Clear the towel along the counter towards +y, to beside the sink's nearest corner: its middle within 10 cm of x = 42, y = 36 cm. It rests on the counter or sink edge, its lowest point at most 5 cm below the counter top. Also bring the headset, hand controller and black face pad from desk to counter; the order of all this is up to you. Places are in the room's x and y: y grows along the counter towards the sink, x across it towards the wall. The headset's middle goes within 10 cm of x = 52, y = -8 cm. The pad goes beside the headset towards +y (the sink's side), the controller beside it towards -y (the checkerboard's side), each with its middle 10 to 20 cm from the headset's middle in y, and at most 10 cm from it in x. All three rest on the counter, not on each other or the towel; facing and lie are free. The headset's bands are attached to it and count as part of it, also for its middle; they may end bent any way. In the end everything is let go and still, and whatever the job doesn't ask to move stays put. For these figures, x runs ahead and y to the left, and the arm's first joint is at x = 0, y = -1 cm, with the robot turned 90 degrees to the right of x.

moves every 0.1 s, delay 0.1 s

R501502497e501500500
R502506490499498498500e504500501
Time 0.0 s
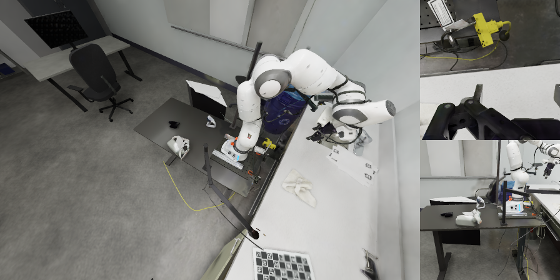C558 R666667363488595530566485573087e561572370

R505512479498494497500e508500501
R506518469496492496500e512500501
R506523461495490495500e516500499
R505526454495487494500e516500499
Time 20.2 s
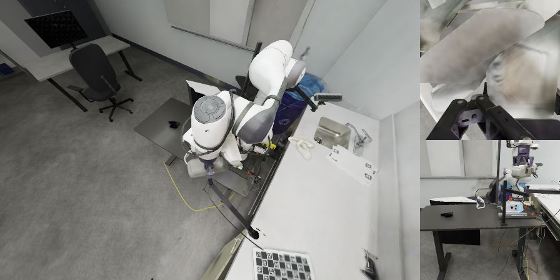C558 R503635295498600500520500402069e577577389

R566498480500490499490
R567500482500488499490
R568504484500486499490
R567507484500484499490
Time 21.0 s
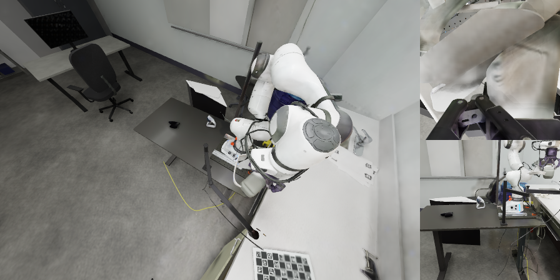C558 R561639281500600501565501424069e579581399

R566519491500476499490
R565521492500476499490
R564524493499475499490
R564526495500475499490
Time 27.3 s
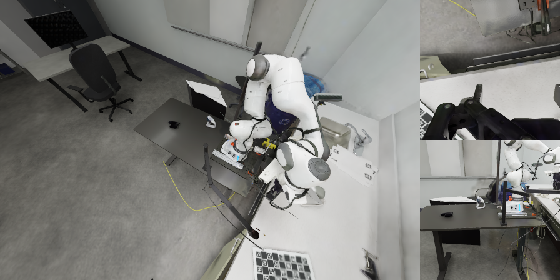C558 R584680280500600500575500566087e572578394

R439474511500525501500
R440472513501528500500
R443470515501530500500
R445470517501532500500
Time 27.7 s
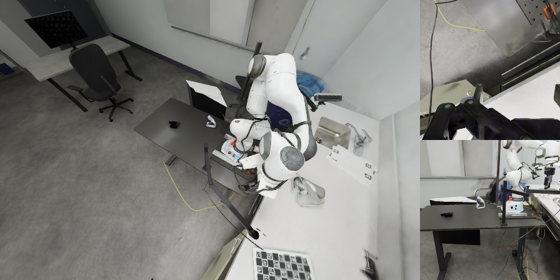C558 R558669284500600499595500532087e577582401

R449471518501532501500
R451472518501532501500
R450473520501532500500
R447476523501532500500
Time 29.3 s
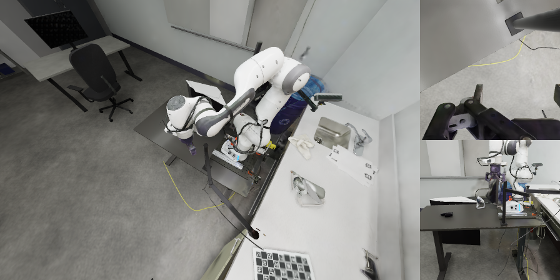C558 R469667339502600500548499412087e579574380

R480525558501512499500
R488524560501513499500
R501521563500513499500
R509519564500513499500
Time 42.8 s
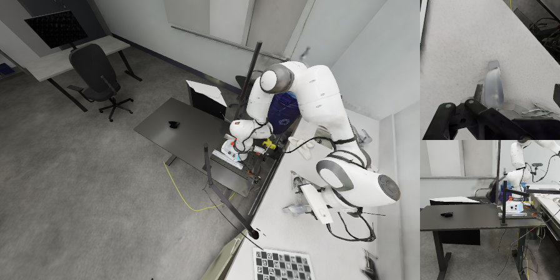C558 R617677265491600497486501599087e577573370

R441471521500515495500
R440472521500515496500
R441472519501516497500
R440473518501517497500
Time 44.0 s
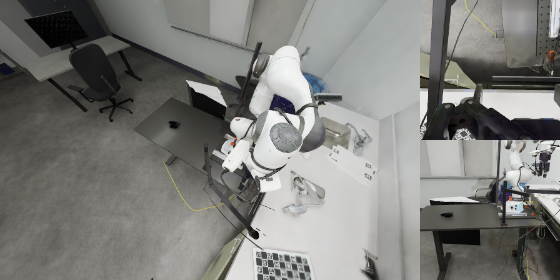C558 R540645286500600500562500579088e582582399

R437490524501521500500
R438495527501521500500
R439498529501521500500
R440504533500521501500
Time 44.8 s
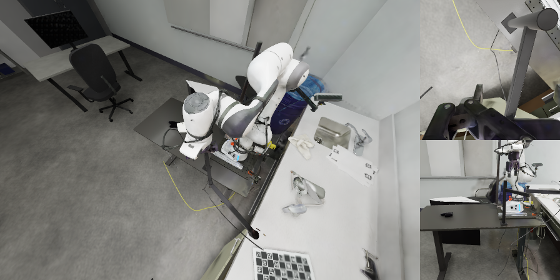C558 R490645312500600500596500526088e582578389

R446516539500520501500
R448518541500521501500
R449519542500521501500
R452522543500521500500
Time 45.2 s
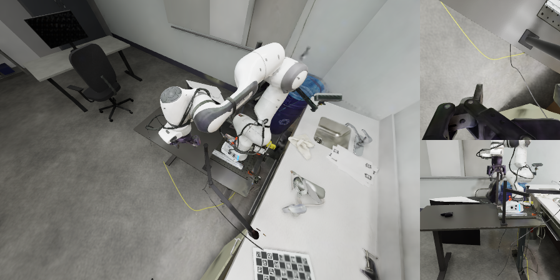C558 R468652330499600500600501495088e576575382

R454522545500522500500
R457524547500522500500
R459526547500522501500
R463528550500523501500
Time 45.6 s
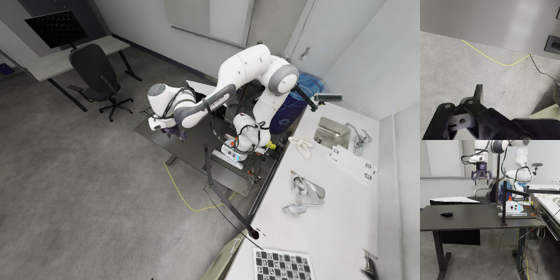C558 R450662350499600501593501463088e566572375

R465529550500523501500
R468530552499523500500
R470531552499523500500
R473533553499523500500
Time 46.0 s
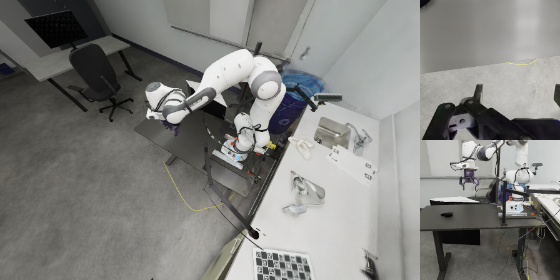C558 R437675372499600501575501434088e552573368

R476534553500523500500
R478534554500522500500
R479534554500522500500
R479535555499523500500
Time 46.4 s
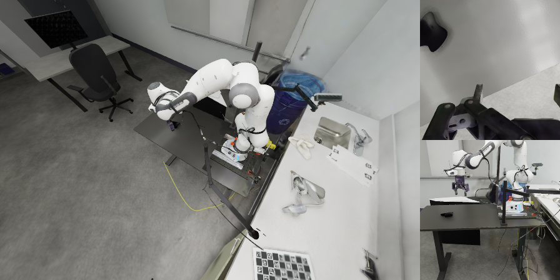C558 R428689394500600501548501412088e534578363

R479535556499523500500
R478534555499523500500
R479535554500523500500
R479535554500523500500
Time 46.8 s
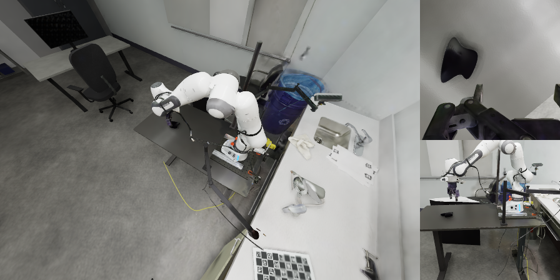C558 R420704418500600501515501401088e514590362

R479535554499522500500
R482540544499518500500
R486545534499514500500
R491541515500507500500
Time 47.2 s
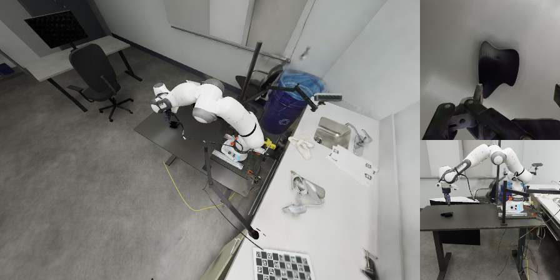C558 R414721439501600500486500401088e499606369

R494533505
R498514500
R499503501
R499497502
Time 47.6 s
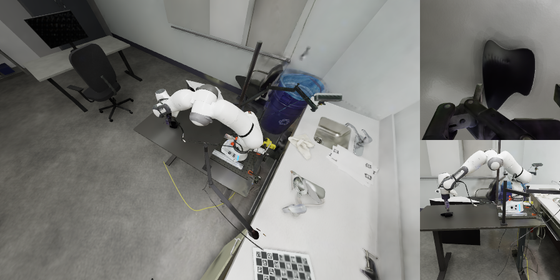C558 R412732441501600500482500402088e494614372

hold
hold
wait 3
R499512502500501500500
R498525503
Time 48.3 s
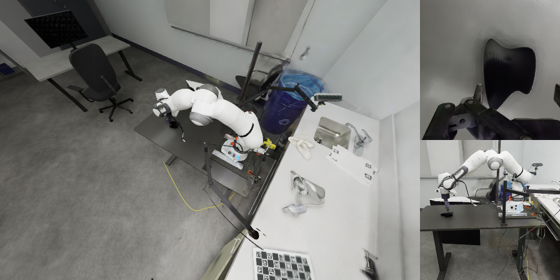C558 R412732441501600500482500402088e494615373

R497534505
R497532503
R497519501
R498512501e495512496
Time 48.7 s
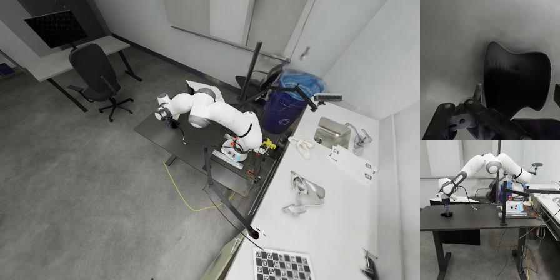C558 R412744442501600500481500402088e491621374

R499505501e496508494
R500502500
hold
hold
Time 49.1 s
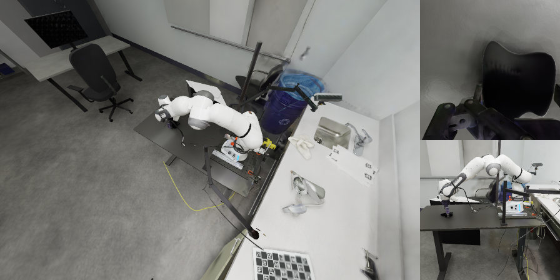C558 R411746442500600500481500402088e490624373

hold
hold
hold
R500500500500501500460
R500500500500501500460
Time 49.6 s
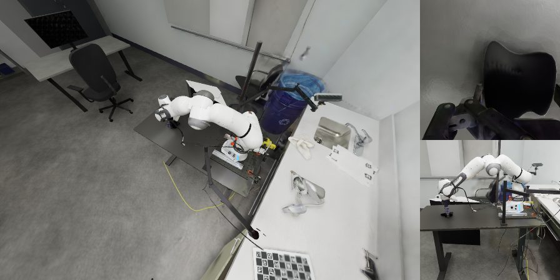C558 R411746443501600500481500402086e490624373

R500500500500500500460
R500501500500500500460
R500492501500500500460
R500483501500500500460
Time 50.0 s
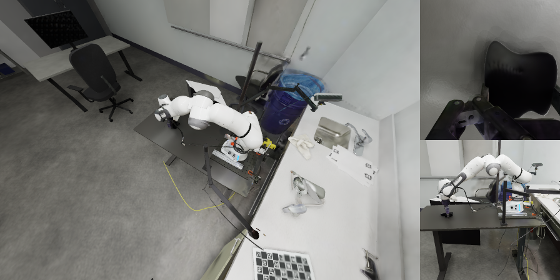C558 R411746443501600500481500402074e490623373

R501464497
R503453492
R509448478
R513450466
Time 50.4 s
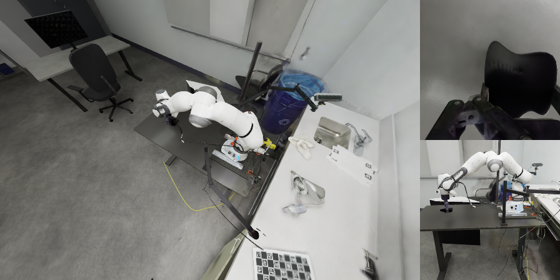C558 R411731440500600500481500402074e494615370

R515462461501499499490
R514471464
R509488483
R503496497
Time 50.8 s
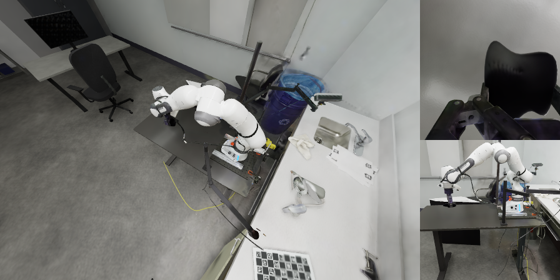C558 R416716426501600500482500402074e502601361

R500501505
R499501502
R498500499
hold
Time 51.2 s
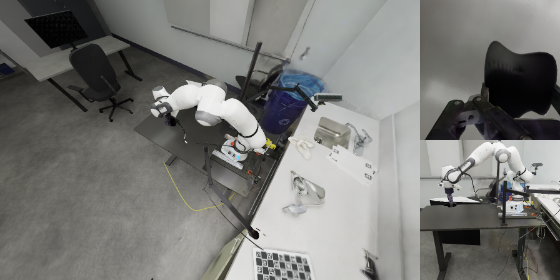C558 R417716426501600500482500402074e503600361

hold
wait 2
R505488484
R511477469
R518464449501499500490
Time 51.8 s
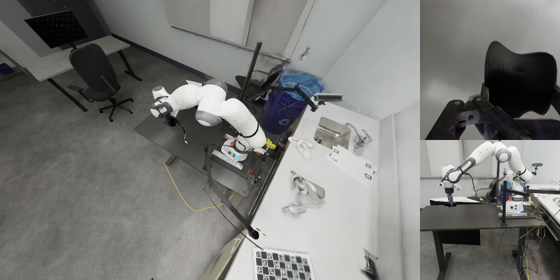C558 R417714423501600500482500402074e506598359

R522460445
R523460443501499499490
R523459444
R524459445501499499490
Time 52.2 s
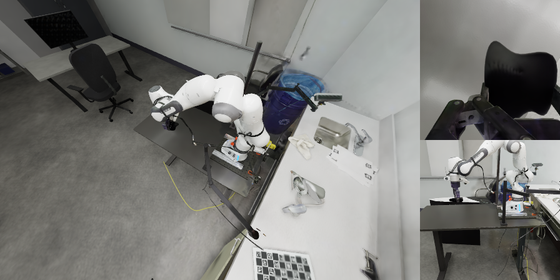C558 R424697400501600501483501401074e524584354

R523459444
R524460444501499499490
R524460445
R527461445501498499490
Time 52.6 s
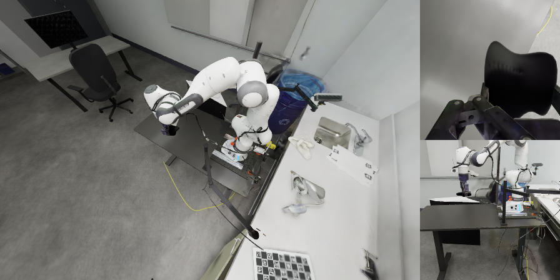C558 R433680376502600502485502401074e544575364

R529463445501497499490
R533466446501496499490
R535467447500495500490
R539468449500495500490
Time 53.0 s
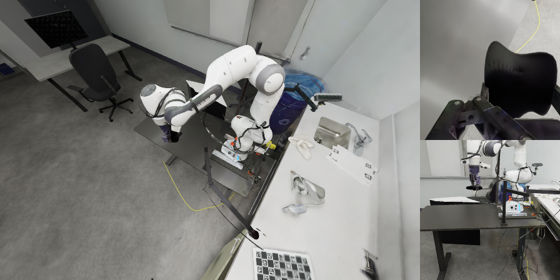C558 R444665352502600502490503401074e558573377

R542469451500494500490
R545473452500493500490
R548475452500492500490
R552477454500491500490
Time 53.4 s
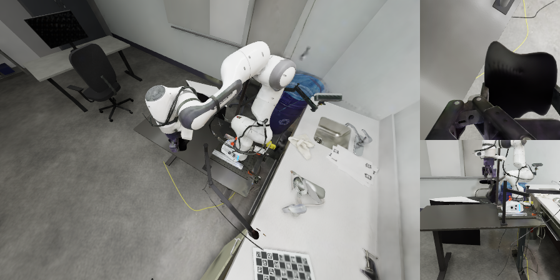C558 R461652331502600502500502400074e567574385

R553477455499491500490
R555480458499491500490
R557482460499490500490
R559485461500488500490e506506516
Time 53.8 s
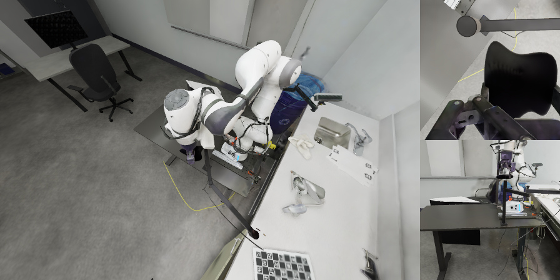C558 R483643312501600501515501401074e573576390

R561487462500487500490e503506515
R563491466499485500490
R564493468499484500490
R566497472500482500490
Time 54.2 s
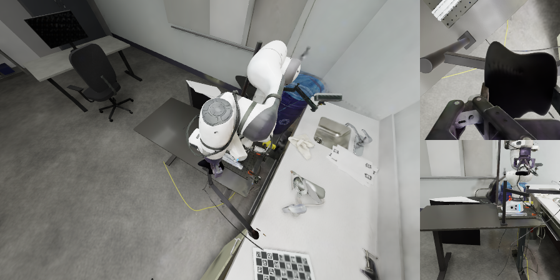C558 R508638296500600501535500406074e575579395

R566499473500481500490
R568503476500480500490
R568505479499479499490
R569510483499477499490
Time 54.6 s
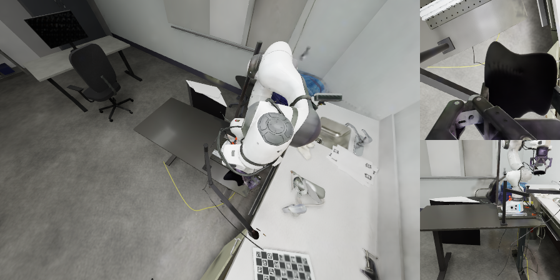C558 R537638285500600501561501421074e574580398

R568513485500476500490e498500501
R569516489500476500490e498500500
R569517490500476500490
R568521495500477500490
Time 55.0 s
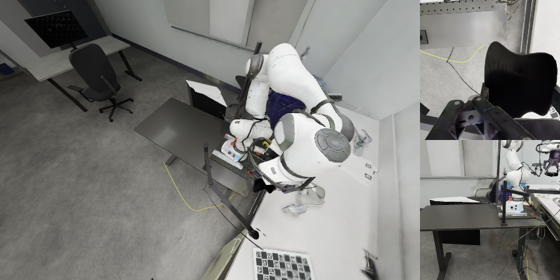C558 R566643279500600500585500447074e572580398

R568523499500478500490
R566527505500480499490
R565528508500482499490
R564531513500484500490
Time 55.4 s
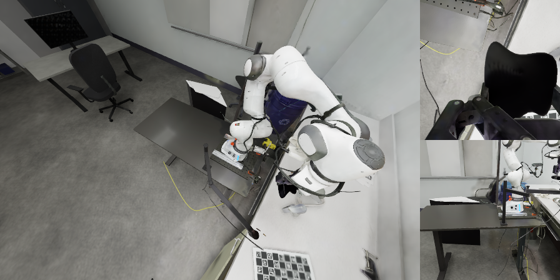C558 R594652279500600501597500476074e568579396

R563532516499485500490
R559534521499487500490
R557535524500489500490
R556537528500491500490
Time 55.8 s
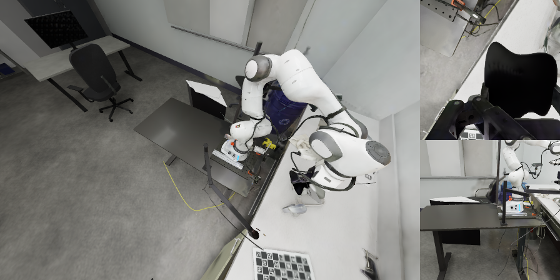C558 R620666287500600500600500498074e568577393

R555537529500491499490
R553538530500492499490
R553538531500492500490
R554538530500492500490
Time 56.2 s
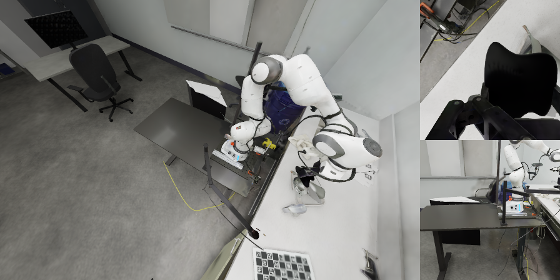C558 R643681299500600500599500512074e570575386

R555537530500492500490
R554537529500492500490
R554538528500492500490
R545539523500493500490
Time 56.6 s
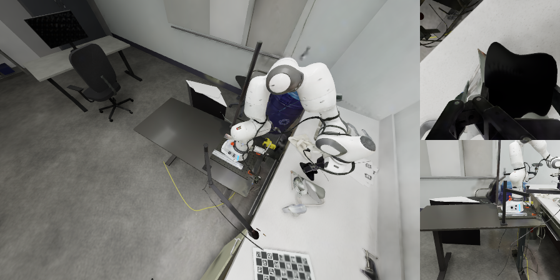C558 R665697313500600500597500524074e578573370

R536539518500494500490
R522535509499496500490
R515531507
R508529503
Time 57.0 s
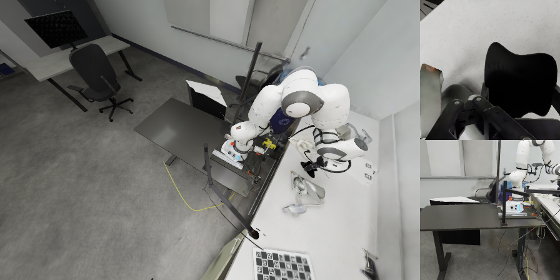C558 R678712320500600501595499531074e587576348

R506530503500499500490
R503532500
R501531499
R501522499
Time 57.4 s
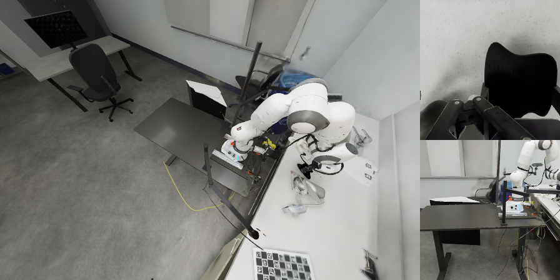C558 R680726321500600501595499532074e593582335

R502513500
R501504499
hold
hold
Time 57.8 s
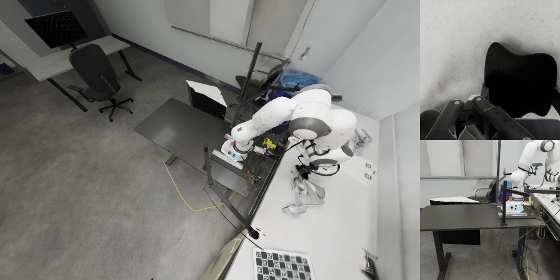C558 R681729321500600501595499532074e596584331

hold
R499501500500500501514
R499501500500500501513
R500500500500500500513
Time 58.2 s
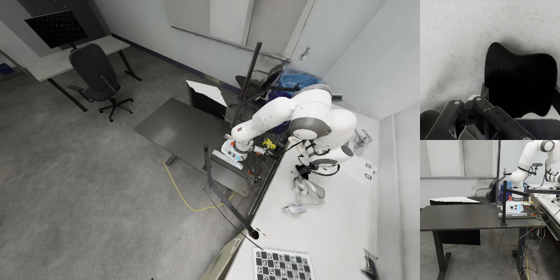C558 R680729321500600501595500532077e596584332

R500500500499500500508
R500489500
R499479500
R499462500
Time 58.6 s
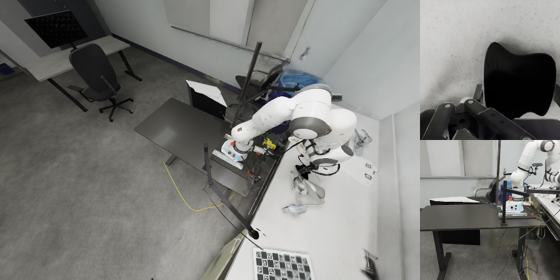C558 R681727321500600500595500532087e595583334

R498455501
R498452502
R498453502
R498462502
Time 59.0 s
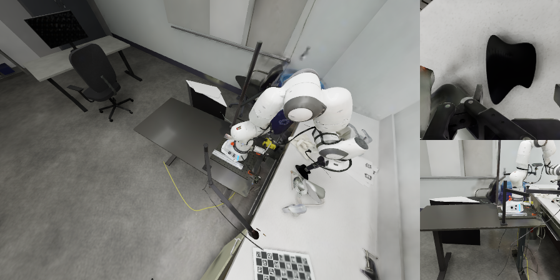C558 R681709320500600499595500531087e588576347

R498470501
R498487501
R499496500
hold
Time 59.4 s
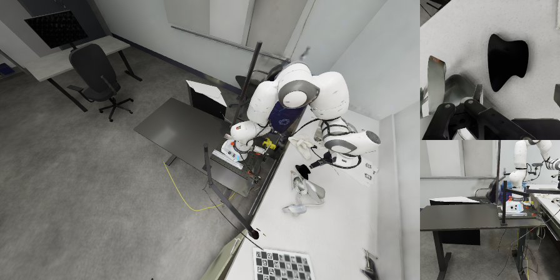C558 R681699321500600499595500531087e584574358

hold
hold
hold
hold
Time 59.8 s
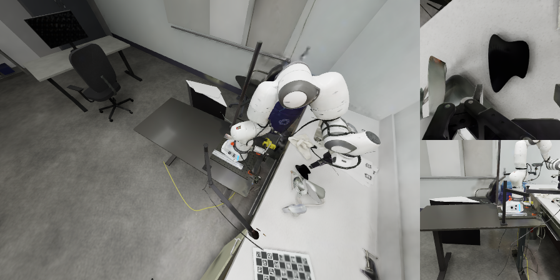C558 R680700321500600500595500532087e584574358

hold
hold
hold
hold
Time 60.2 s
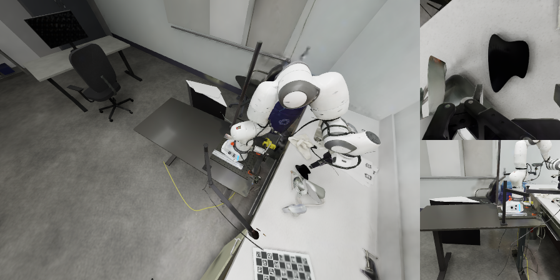C558 R680700321500600500595500532087e584574358

hold
hold
hold
hold
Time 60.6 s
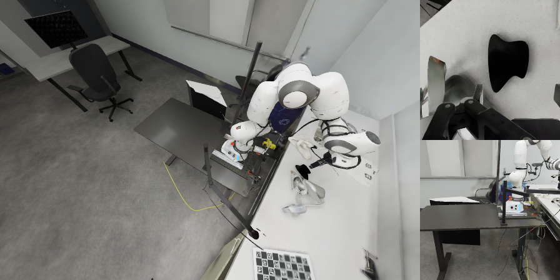C558 R680700321500600500595500532087e584574358

done
